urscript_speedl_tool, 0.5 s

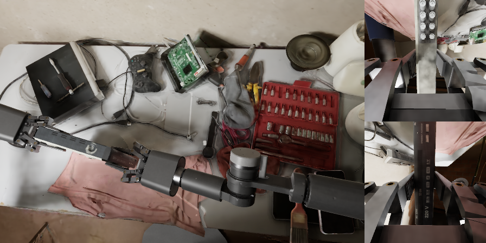R -231 592 125, -91 29 30, -30 7 -95, 34. L -382 595 173, 93 26 -27, 30 -6 95, 34. Camera 734, -8 93 35, 100 9 0

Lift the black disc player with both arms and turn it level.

speedl(in_tool([-0.043, -0.026, -0.002, 0.23, -0.01, -0.79]), a=5) # right
rq_move(188) # right
speedl(in_tool([-0.038, 0.033, -0.020, -0.21, 0.00, 0.81]), a=5) # left
rq_move(185) # left
